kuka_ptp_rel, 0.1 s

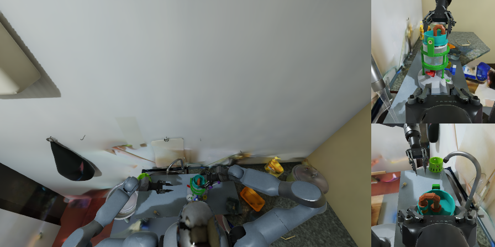R joints 82 34 -130 121 81 -2 -28, 380 -75 268, 14 74 -66, 98 -20 -1, 86. L joints 38 -14 6 -110 -47 8 58, 359 126 220, 5 -87 -50, -100 -6 0, 34. Camera -41 38 1313, 70 -3 -72, -5 -100 -1

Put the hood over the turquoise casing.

R: PTP_REL {A1 -0.37, A2 0.06, A3 -0.02, A4 -0.07, A5 -0.16, A6 0.21, A7 0.19}
R: GRIP(71.1)
L: GRIP(34.3)
